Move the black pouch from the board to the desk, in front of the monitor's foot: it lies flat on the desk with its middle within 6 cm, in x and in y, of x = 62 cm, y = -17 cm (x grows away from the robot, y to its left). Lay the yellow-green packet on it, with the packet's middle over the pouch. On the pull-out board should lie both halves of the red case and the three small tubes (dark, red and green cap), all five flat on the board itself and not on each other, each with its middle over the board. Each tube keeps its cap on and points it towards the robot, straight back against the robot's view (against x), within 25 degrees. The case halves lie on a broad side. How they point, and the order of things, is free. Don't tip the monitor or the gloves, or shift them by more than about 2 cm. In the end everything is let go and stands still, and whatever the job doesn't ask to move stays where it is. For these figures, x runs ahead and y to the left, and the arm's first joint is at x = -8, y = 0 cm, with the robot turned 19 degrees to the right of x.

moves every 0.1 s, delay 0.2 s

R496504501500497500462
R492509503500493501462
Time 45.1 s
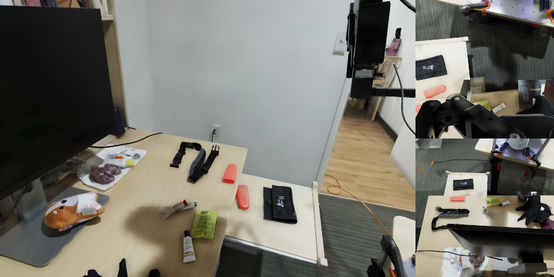C527 R556523338519598498462505408087e642449271

R481522507500484502466
R471533511500475502475
R462546515500466503484
R456554517500460503493
R452559519499456503500
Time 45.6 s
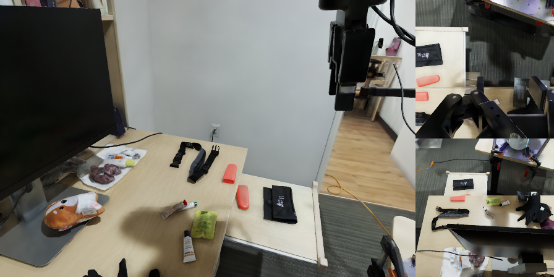C527 R550529339517599500476505403053e639448274

R451560520499455502500
R451560520498454502500
R450560520498454502500
R451562520498454502500
R452563521498454502500
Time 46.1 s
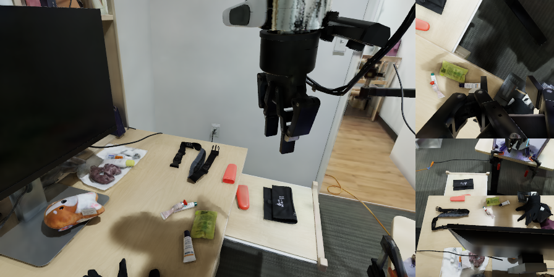C527 R532550344510599507529503404050e626442287

R453564521498454501500
R453564521497454501500
R454566520497454500500
R454569518496455500500
R458572517496455500500
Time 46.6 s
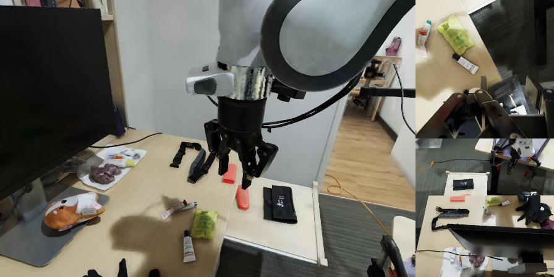C527 R517573349503600507576502436050e602442299

R461575516496455500500
R466571515496458500500
R470567513496461500500
R476554512497469501500
R479542511497475501500
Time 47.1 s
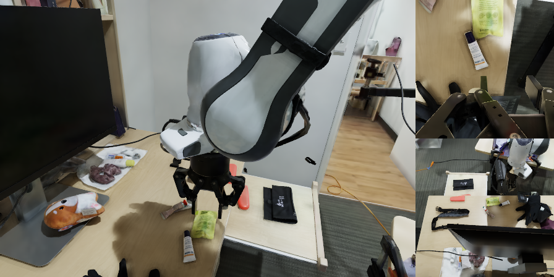C527 R506599352501600503599499486050e576451308

R483527508498483502500
R486515506498489502500
R488506505498494502500
R491500504499497502500
R492498503499498502500
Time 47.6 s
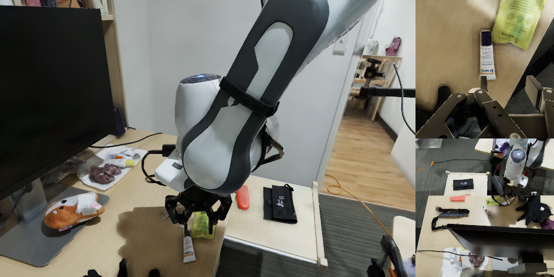C527 R502613354502600501599498512050e564460315

R494498503
R494498502
R496498502
R497499501
hold
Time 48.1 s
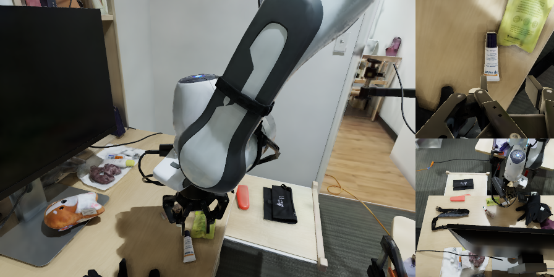C527 R501613355501600501599499514050e564460316

hold
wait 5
R496506502
R492512504
R491528504500499500500
R490542505500498500500
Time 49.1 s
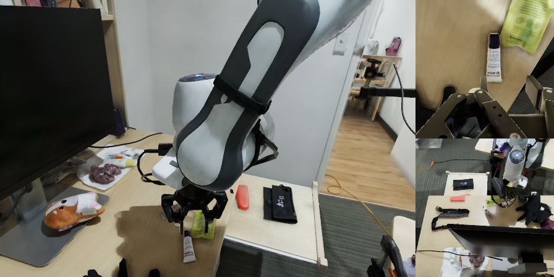C527 R499613355500600500599500515050e563461317

R492545504
R494543504
R495532504
R495521503
R495510503
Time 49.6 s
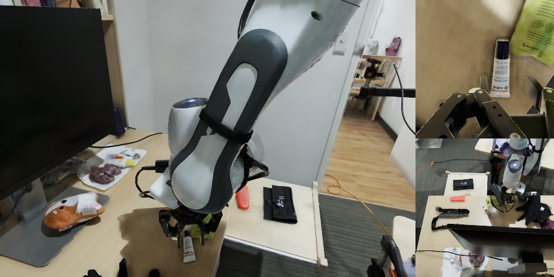C527 R498626356501600499599499516050e557469320

R496503502
R497500502
R498499502
R499499501
hold
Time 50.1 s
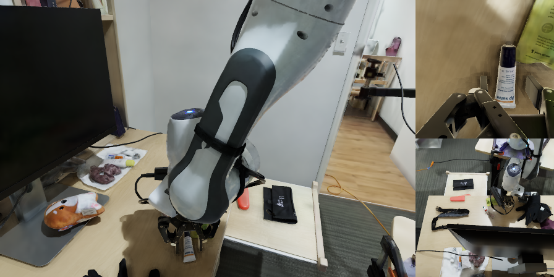C527 R497630356501600499599499516050e554473322

hold
hold
hold
hold
hold
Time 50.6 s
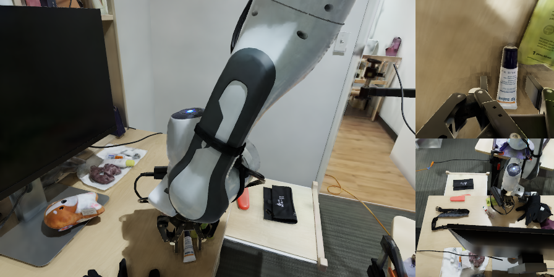C527 R496629357500600500599500516050e554473322

R502500500500500500460
R502500500500500500460
R502500500500500500460
R502500499500500500463
R501500499500500500471
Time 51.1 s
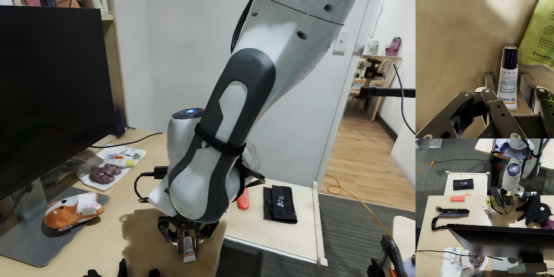C527 R497630357500600500599500516033e554473322

R500499499500499500480
R500499499500499500480
R500499499500500500480
R501499499
R501500499
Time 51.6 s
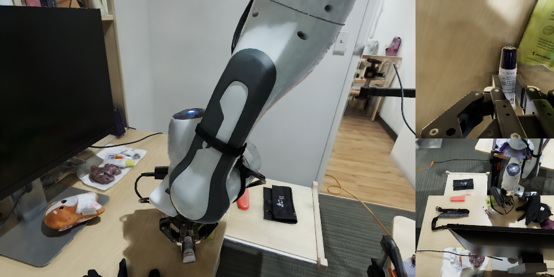C527 R497630357500600500599500517020e555472322

R501499500
R501499500
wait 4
R501492500
R501485500
R505465501500503500490
R510447503500506500490
R529441509500519499490
R547442515499532499490
R563456519499542499490
R570468519499547499490
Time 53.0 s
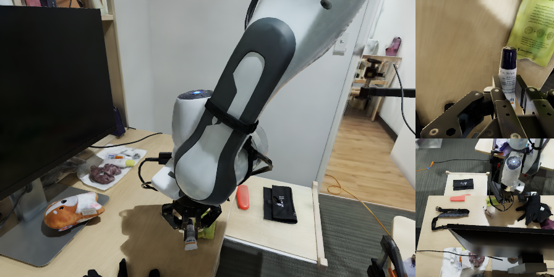C527 R499619359499600501600501508020e561465320

R571480518498550499490
R568487517499551500490
R564491518499551501490
R562492520500552502490
R561494522501552502490
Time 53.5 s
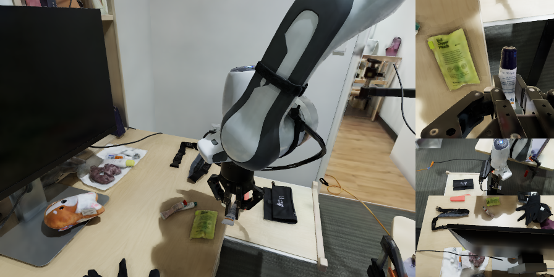C527 R525611368502600500588498453020e573455318

R561496524501552502490
R559503524501552502490
R557509524501552502490
R551523523502551502490
R546535523502551501490
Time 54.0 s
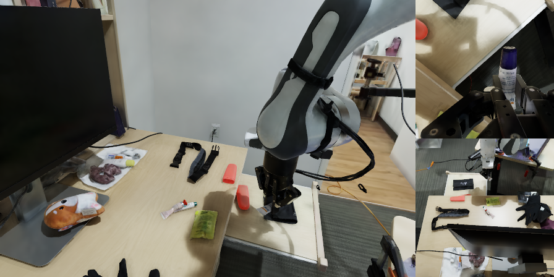C527 R551612375502600499544498410020e579453321

R534555520501548500490
R524570517501544499490
R509576515501532499490
R499578515501520500490
R494567514500512500490
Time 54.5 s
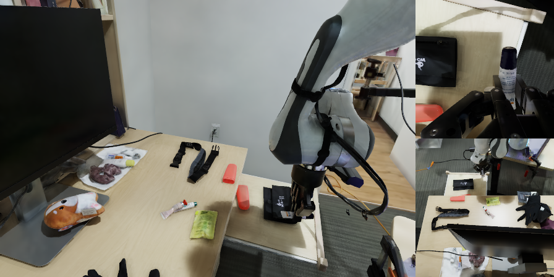C527 R568624379500600500488500401020e579460332

R492555514500508501490
R493539514501505501490
R493526513502504501490
R494516512502503501490
R495510511
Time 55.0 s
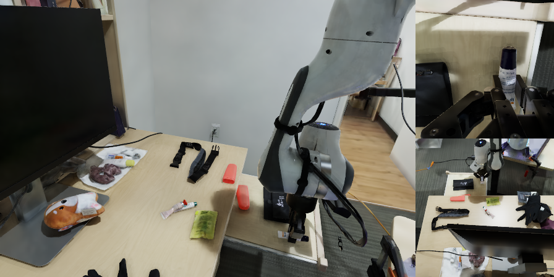C527 R569643380501600499476499403020e577476349

R496507510
R496506510
R497506509
R498506508
R499505505
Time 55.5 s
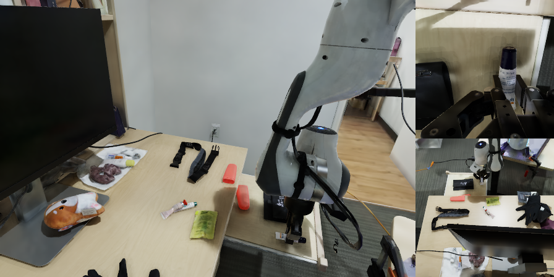C527 R568645381500600499475500403020e577478351

R500504503
hold
hold
hold
R500498499
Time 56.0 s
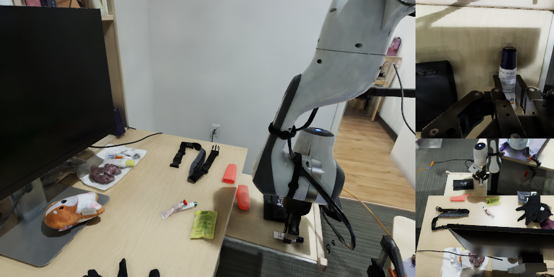C527 R567647383500600500474500404020e577480352

R500498499
R500498499
R500498499
R500498499
R500498499
R500498499
R500498499
R500498499
R500498499
R500498499
R500498499
R500498499
R500498499
R500498499
R500499498
R501499498
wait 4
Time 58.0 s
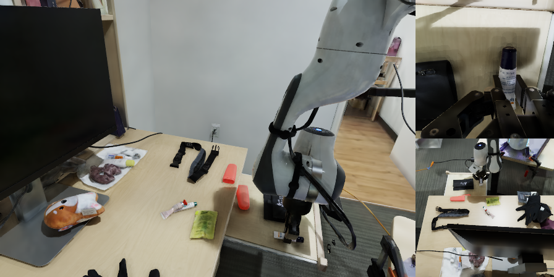C527 R567646383500600500474500403020e577480352

hold
R500500500499500500526
R500500500499500500526
R500500500499500500526
R500501500499500500518
R500501500499500500509
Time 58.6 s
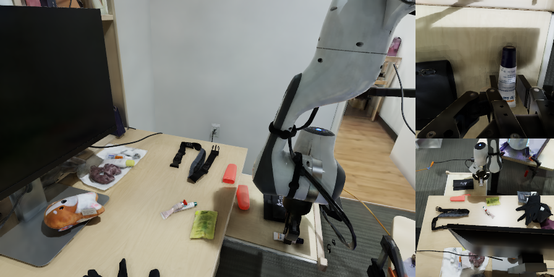C527 R567646383500600500474500403032e577480352

hold
hold
hold
R499501501
R499501502
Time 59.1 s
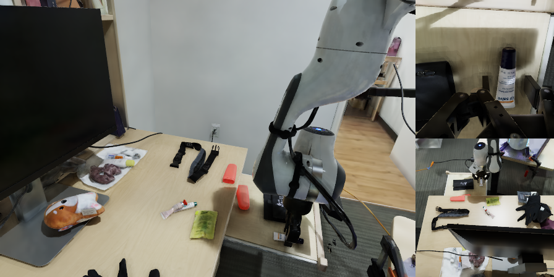C527 R568646382500600500474500403046e576479351

R499501502
R499501502
R499501501
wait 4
R499494500
R499488500
R500469502500499500500
R500451502500497500500
R503443507500482500500
R505441509500469500500
R508450514500458500500
